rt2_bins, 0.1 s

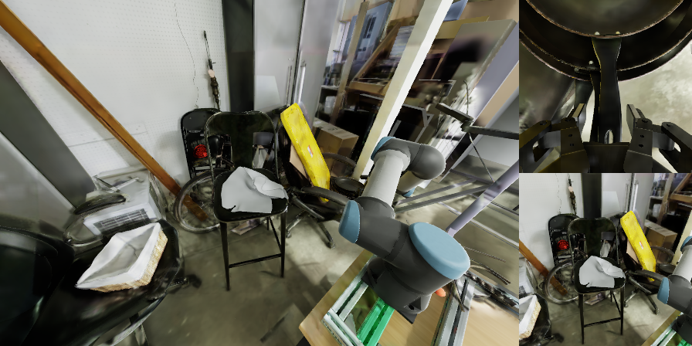R 333 -728 543, 6 -4 -100, -59 -81 -1, 47. Camera 82 478 1396, 65 -50 -57, -60 -80 2

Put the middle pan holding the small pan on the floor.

0 128 128 124 128 128 128 114
